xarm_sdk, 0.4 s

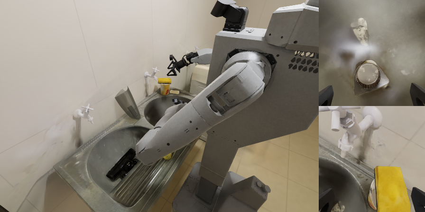R 580 -297 249, 76 31 -58, 49 -85 19, 89. L 404 -132 -8, 43 -44 -79, -71 -70 1, 89. Camera -57 712 753, 48 -66 -58, -81 -58 0
right.set_servo_cartesian([579.8, -297.3, 249.3, 162.0, -52.6, 44.3])
right.set_gripper_position(844)
left.set_servo_cartesian([404.2, -132.2, -8.1, 179.5, -38.0, -45.0])
left.set_gripper_position(845)

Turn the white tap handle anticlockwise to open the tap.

right.set_servo_cartesian([573.9, -222.9, 315.2, 149.5, -53.4, 53.2])
right.set_gripper_position(846)
left.set_servo_cartesian([392.2, -100.7, 53.4, 179.9, -44.6, -45.0])
left.set_gripper_position(844)
